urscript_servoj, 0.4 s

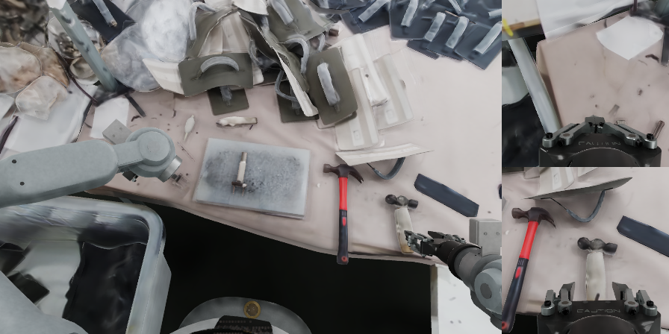R joints -72 -52 -6 132 124 8 0, 352 -376 98, 50 5 -87, 10 -99 0, 56. L joints 137 33 -91 -114 -154 -36 -85, 439 353 67, 22 44 -87, 90 -44 1, 0. Camera 119 -5 870, 41 6 -91, 14 -99 0
servoj([-1.2594, -0.9132, -0.0969, 2.3079, 2.1674, 0.1316, 0.0065]) # right
rq_move(113) # right
servoj([2.3881, 0.5710, -1.5861, -1.9943, -2.6909, -0.6277, -1.4903]) # left
rq_move(255) # left

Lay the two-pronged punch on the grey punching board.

rq_move(112) # right
servoj([2.4027, 0.6220, -1.5889, -2.0051, -2.6893, -0.6481, -1.4868]) # left
rq_move(151) # left
